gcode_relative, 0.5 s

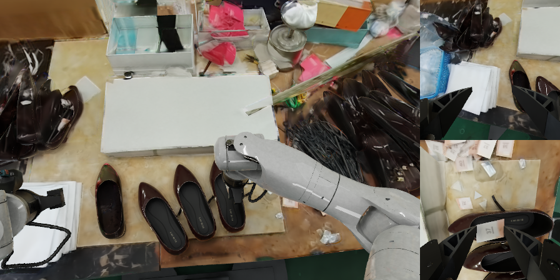R 330 -101 83, 0 -1 -100, -100 4 0, 51. L 289 369 231, 38 21 -90, 18 -97 -15, 88. Camera 101 -20 915, 41 -3 -91, -8 -100 0

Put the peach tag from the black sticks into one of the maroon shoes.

T1 G91 G1 X-4.0 Y12.8 Z1.4 A0.2 B0.3 C-0.7 S45.9
T2 G91 G1 X0.0 Y0.0 Z0.0 A0.0 B0.0 C0.0 S88.8
